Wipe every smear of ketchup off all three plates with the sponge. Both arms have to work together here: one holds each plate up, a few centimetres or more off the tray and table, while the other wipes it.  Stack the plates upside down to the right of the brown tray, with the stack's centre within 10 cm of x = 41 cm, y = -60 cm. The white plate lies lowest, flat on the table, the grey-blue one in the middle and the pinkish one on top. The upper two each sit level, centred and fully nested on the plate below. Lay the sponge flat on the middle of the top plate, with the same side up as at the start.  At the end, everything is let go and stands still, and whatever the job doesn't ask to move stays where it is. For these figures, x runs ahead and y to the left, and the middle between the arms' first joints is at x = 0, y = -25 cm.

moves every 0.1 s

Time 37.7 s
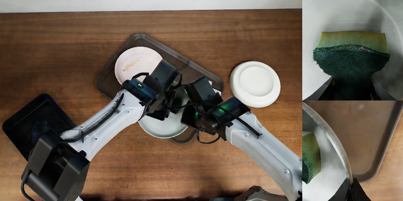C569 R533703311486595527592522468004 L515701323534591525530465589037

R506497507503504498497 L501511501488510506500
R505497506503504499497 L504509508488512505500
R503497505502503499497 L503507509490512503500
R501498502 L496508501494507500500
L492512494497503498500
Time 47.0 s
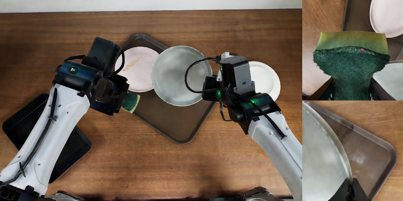C569 R547687338486575565599517502004 L480678317526595519535472590036

R521488543520475476497 L486513487495506500500
R524488540520477473497 L497514488494505500500
R526491537519479472497 L499514489493504500500
R528497532518481469497 L498514489493503500500
R530503527516483468497 L498514489493502500500
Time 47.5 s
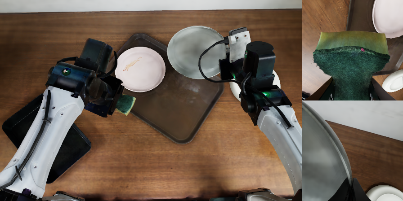C569 R560673357492549587596479521004 L478679316527595517539473588036

R532513520513486466497 L499512492495501500500
R533521516510488465497 L499508496496501500500
R533525513508491463497 L499505498
R533525510508492463497 L499503500
R534526507507494462497 L499503501
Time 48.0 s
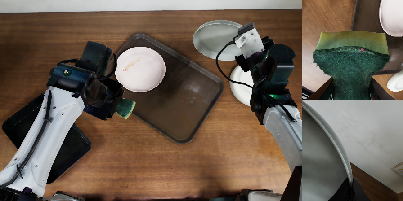C569 R575667366502524597575435514004 L478681314528595513540476588036

R535528504506496462497 L499503501
R534531501504499462497 L500503501
R533532498503500462497
R533533495502502462497
R533533493502504462497
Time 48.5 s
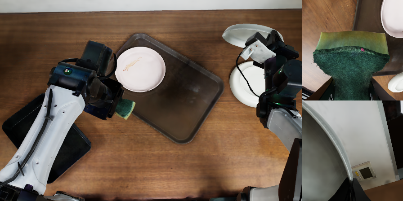C569 R591665366513498599536407494004 L478682314527595512540477589036

R528536492500505466497
R525540492497505469497
R517546494495504476497
R511549495494502483497
R504544497492500490497
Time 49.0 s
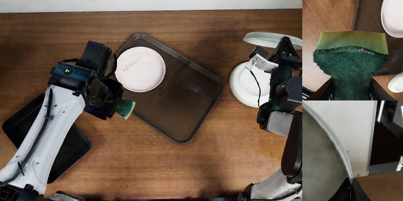C569 R600671364519485597503401484004 L478682314527595512540477589036

R501535497491499495497
R499524497493498497497
R499521497495498499497
R499521497495498499497
R499522497494499500497
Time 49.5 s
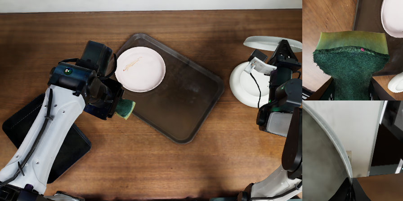C569 R601674364518487597500401487004 L478682314527595512540477589036

R499521498494499500497
R499513499497499500497
R500507499
R500503499
hold
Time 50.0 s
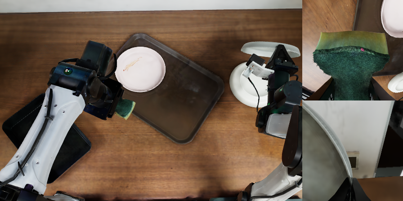C569 R600679364517491598500400491004 L478682314527595512540477589036

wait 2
R497507501499500500497
R494517503
R494524504
R495528503497501501497
R495521502
